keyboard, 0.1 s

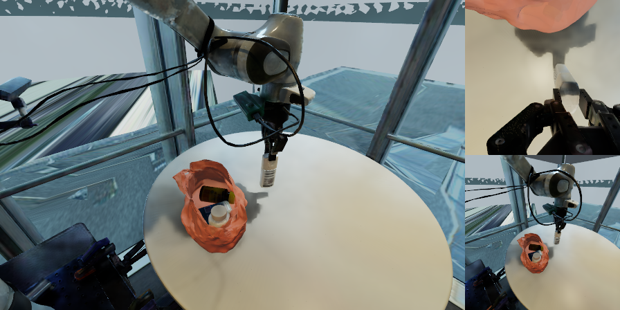R 111 342 543, -1 100 0, -22 -1 98, 29. Camera 505, 0 54 84, 100 0 0

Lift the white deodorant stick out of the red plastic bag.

> f7 w1 x29
